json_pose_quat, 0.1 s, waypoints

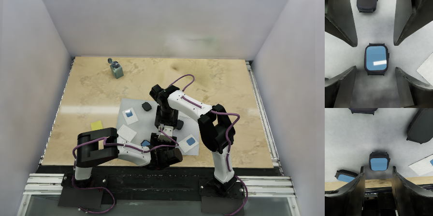R 254 -40 62, 1 1 -100, -7 -100 -1, 52. L 208 -35 23, 88 -8 -46, -10 -99 -3, 65. Camera -156 -34 966, 50 1 -86, 6 -100 2
{"right": {"position": [0.254, -0.040, 0.062], "rotation": [0.003, -0.999, 0.038, -0.003], "gripper": 0.052}, "left": {"position": [0.208, -0.035, 0.023], "rotation": [0.015, 0.853, -0.051, 0.519], "gripper": 0.065}}

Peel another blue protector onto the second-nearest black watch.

{"right": {"position": [0.279, -0.075, 0.082], "rotation": [0.023, -0.992, 0.125, -0.003]}, "left": {"position": [0.203, -0.046, 0.073], "rotation": [0.031, 0.857, -0.046, 0.511], "gripper": 0.066}}
